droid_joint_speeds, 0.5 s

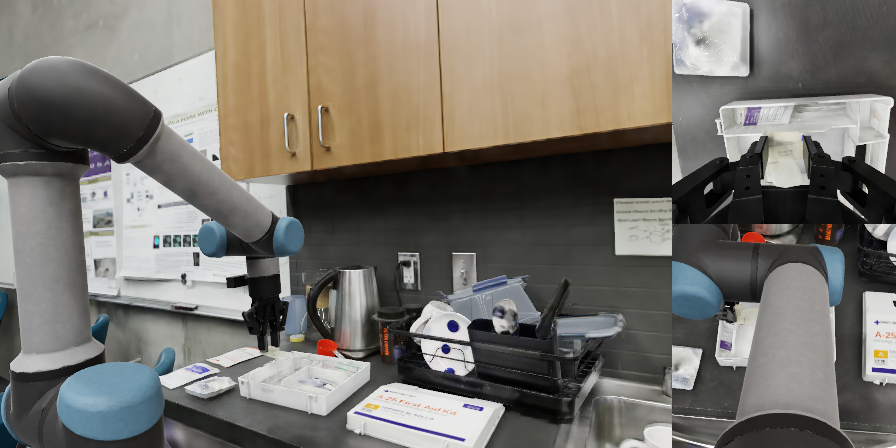R joints -176 -91 122 -121 -92 -90, 418 153 103, 0 -4 -100, 100 6 0, 31. Camera -244 -557 379, 80 60 -1, 60 -80 -5

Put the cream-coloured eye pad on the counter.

[0.49, 0.40, -0.22, -0.10, -0.14, 0.60, 0.83]
